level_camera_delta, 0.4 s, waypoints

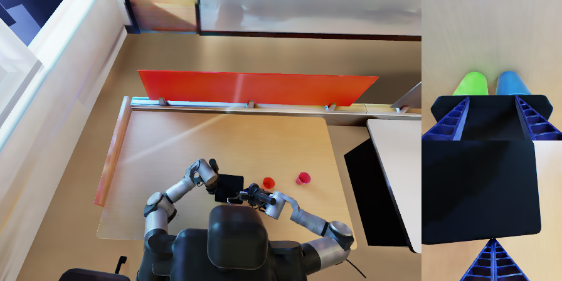R 205 1235 288, -44 80 41, 9 -41 91, 3. L 27 1234 310, 15 99 -3, 11 1 99, 64. Camera 1337, 0 89 45, 100 0 0

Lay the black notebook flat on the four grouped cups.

R525495494499500501541 L468482507500499498539
